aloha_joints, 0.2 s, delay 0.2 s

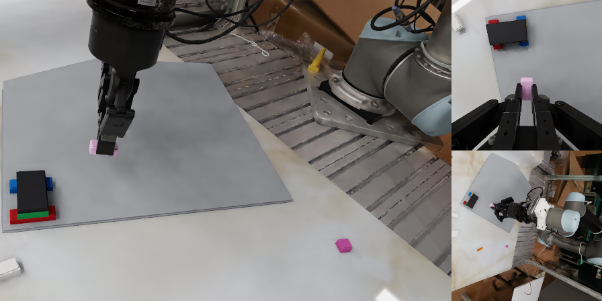R joints -18 -79 100 -116 -87 13, 585 -55 74, 11 3 -99, -49 -87 -8, 15. Camera 833 290 427, -65 -45 -61, -70 67 25
[-0.310, -1.376, 1.745, -2.027, -1.515, 0.230, 0.17]

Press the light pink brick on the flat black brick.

[-0.311, -1.326, 1.695, -2.041, -1.497, 0.198, 0.00]
